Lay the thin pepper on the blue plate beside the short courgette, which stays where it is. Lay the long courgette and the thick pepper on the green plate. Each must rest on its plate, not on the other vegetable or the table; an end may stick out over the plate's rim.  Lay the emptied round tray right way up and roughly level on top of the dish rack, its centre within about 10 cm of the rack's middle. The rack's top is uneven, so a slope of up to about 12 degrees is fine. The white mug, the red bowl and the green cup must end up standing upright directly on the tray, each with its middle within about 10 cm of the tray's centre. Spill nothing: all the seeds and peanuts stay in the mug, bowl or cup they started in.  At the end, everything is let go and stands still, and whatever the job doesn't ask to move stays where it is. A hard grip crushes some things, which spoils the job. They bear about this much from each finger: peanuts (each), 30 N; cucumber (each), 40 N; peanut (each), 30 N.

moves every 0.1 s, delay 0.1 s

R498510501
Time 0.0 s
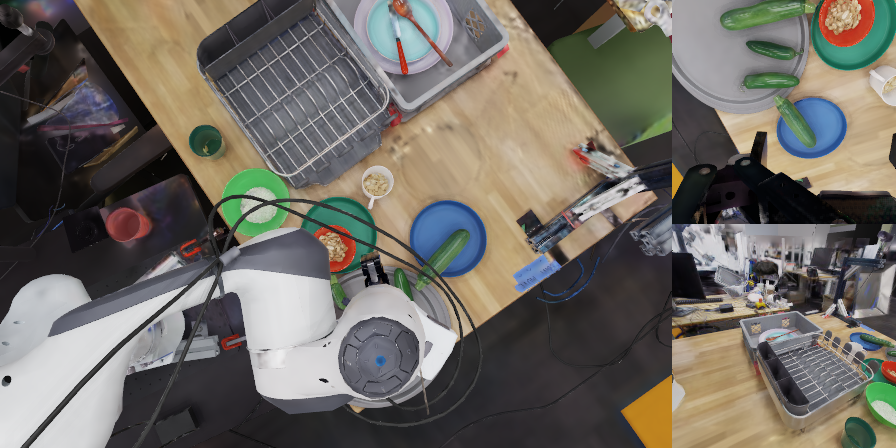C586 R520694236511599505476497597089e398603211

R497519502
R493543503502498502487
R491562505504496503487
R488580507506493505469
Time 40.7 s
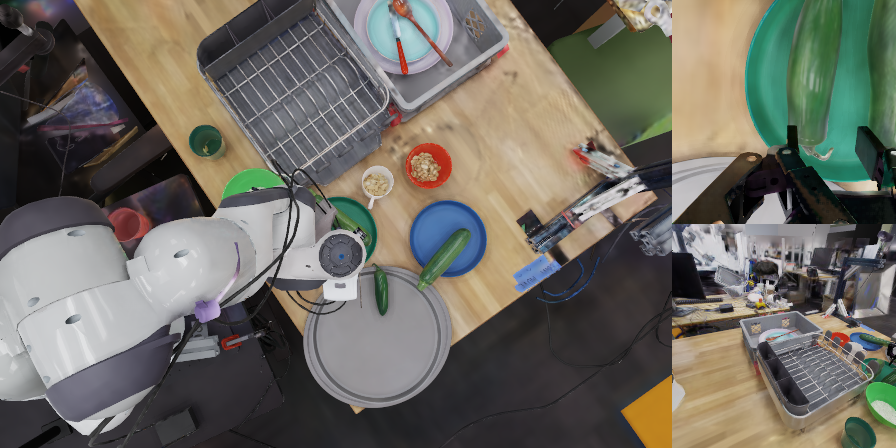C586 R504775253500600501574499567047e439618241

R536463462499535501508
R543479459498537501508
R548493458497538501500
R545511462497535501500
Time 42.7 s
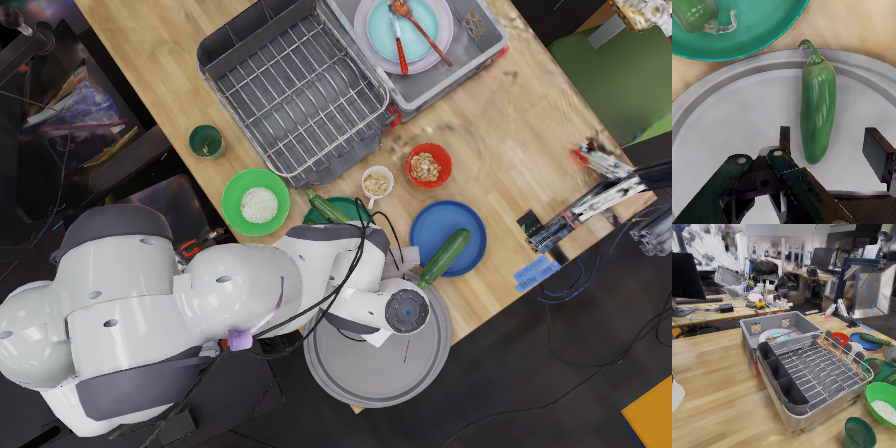C586 R528774231500600500600501506057e449625240

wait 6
R499505500
R499511500
R500524500500499500500
R501536499
R503539498
R505538497
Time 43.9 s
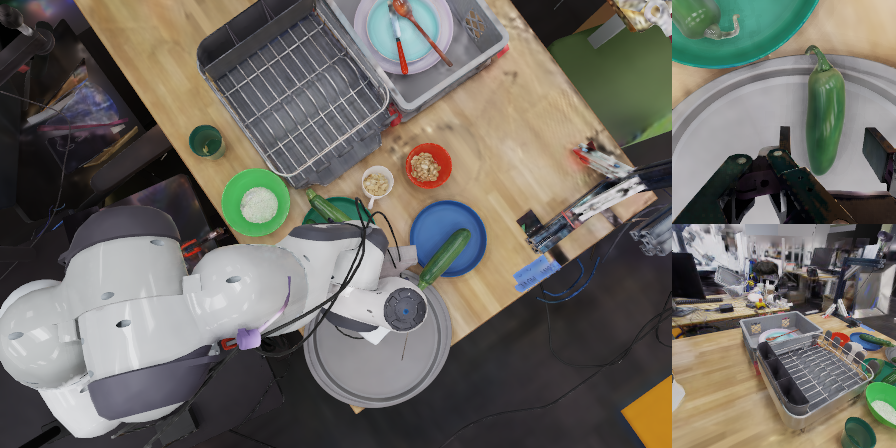C586 R527778232498600500600502505057e451627240

R506530497500498498500
R507522498500498498500
R506514498500498498500
R506508499500498498500
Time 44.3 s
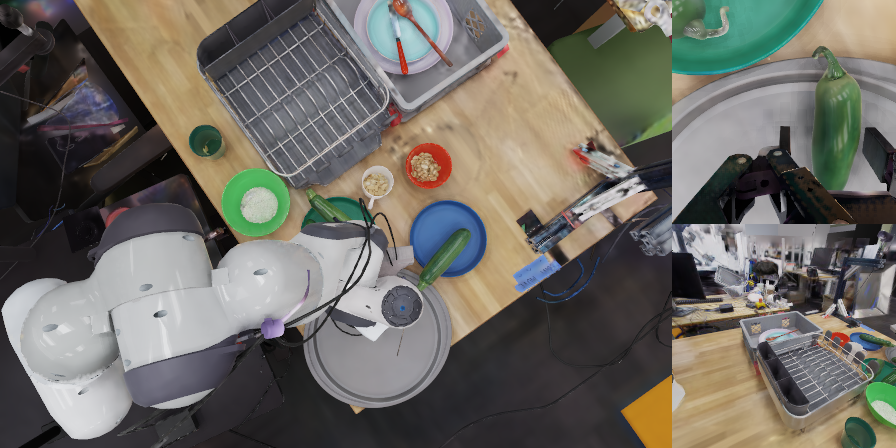C586 R527787231498600499600502505057e456632241

R505504499500498498500
R505503499500498498500
R504504499500498498460
R503504498500498498460
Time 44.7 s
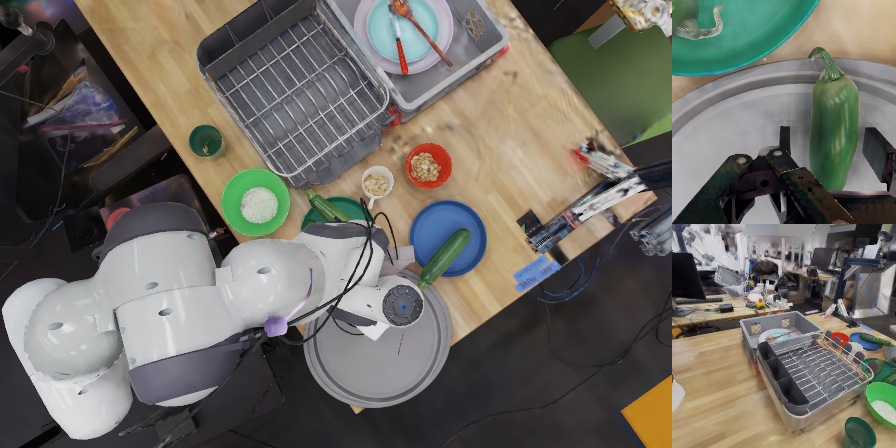C586 R528787232498600499600502506056e456633241

R502504498500498498460
R502504499500499499460
R501497500500499500465
R500490500500500500470
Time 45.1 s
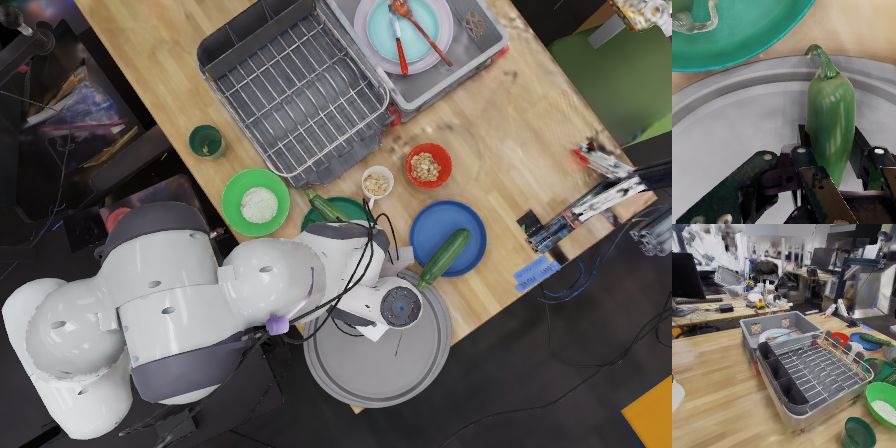C586 R528788231500600500600500507031e457633241

R500478500500500500470
R500465500500500500470
R498460501
R494459502
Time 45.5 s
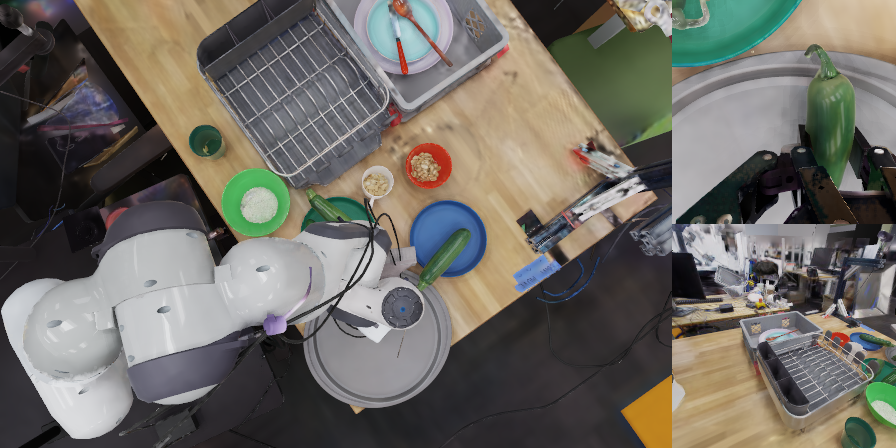C586 R530785231502600499600498507031e456632241

R489468501
R485478500500501503490
R484486499499501504490
R484490498499501504490
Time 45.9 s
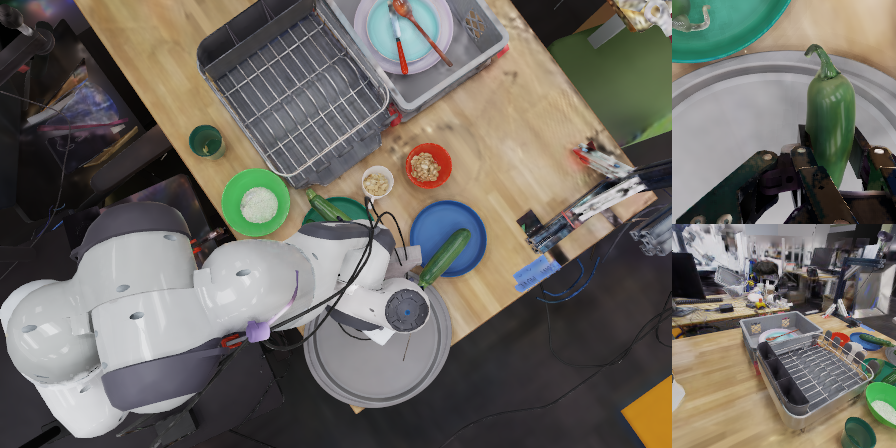C586 R532778232503600500600497509031e452628241

R486491499499501504490
R487490499499502503490
R490490500499502502490
R493492500
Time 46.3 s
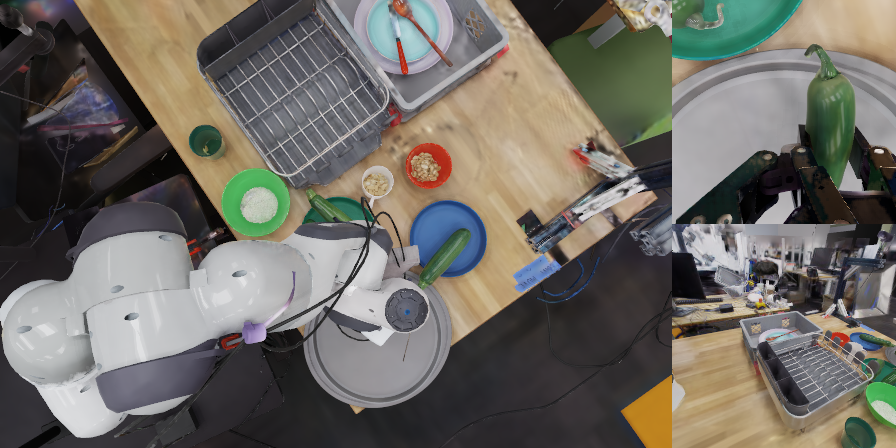C586 R530777231501600499600499508031e451627241

R495495501
R498498500
hold
R502502499
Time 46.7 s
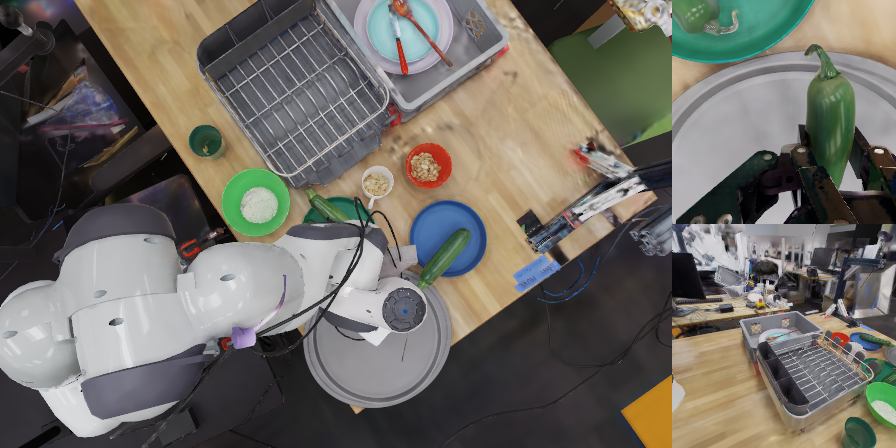C586 R528775231500600500600500507031e449625240

R502502499
R502502499
R502502499
R502502499
R502502499
R502502499
R502502499
R504495502
R506488504500501500490
R516477515500508500490
R524468526500514501490
R532468539500521501490
